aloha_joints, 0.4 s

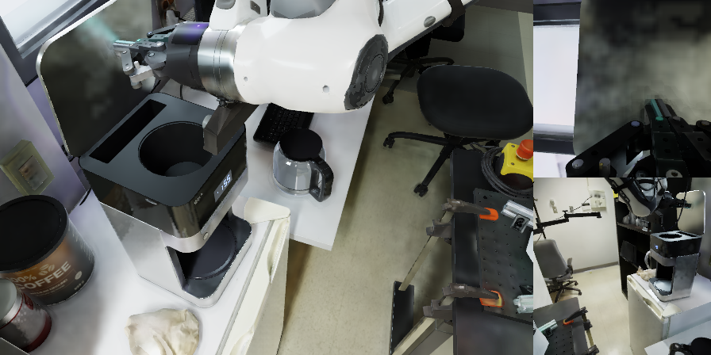R joints -33 21 52 -106 -121 141 116, 781 130 491, 95 -20 -24, 20 98 -3, 0. Camera 463 524 787, 18 -61 -77, -96 -29 0
[-0.571, 0.375, 0.901, -1.845, -2.120, 2.465, 2.023, 0.00]

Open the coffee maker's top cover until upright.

[-0.533, 0.446, 0.888, -1.768, -2.159, 2.462, 2.026, 0.00]
